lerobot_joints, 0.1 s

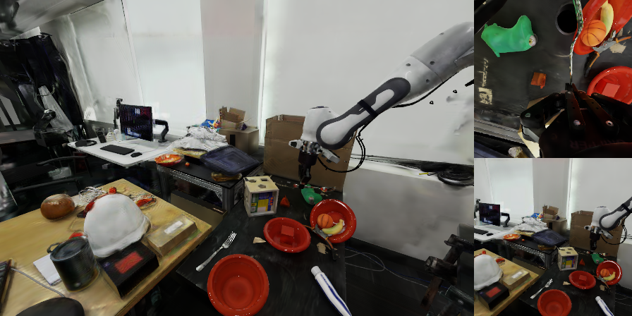R joints -44 56 32 -96 -39 142 -34, 646 -154 164, 3 3 -100, -65 76 0, 4. Camera 323 524 565, 70 -62 -36, -66 -75 1
{"j1.pos": -43.7, "j2.pos": 55.6, "j3.pos": 32.2, "j4.pos": -96.1, "j5.pos": -39.1, "j6.pos": 142.0, "j7.pos": -34.3, "grip.pos": 4}

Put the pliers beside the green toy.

{"j1.pos": -42.2, "j2.pos": 62.9, "j3.pos": 29.6, "j4.pos": -88.1, "j5.pos": -39.5, "j6.pos": 141.9, "j7.pos": -37.0, "grip.pos": 0}
